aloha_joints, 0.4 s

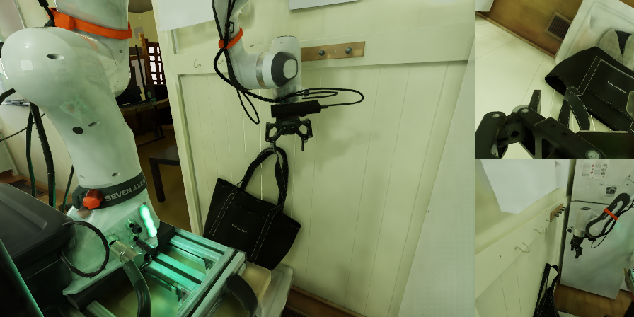R joints -50 19 28 -135 -19 155 -36, 493 -187 -70, 5 -2 -100, -47 88 -5, 88. Camera -225 -443 209, 78 50 -37, 52 -85 -6
[-0.880, 0.325, 0.486, -2.349, -0.333, 2.697, -0.628, 1.00]

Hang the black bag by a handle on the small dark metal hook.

[-1.200, 0.716, 0.774, -2.335, -0.311, 3.094, -0.811, 1.00]
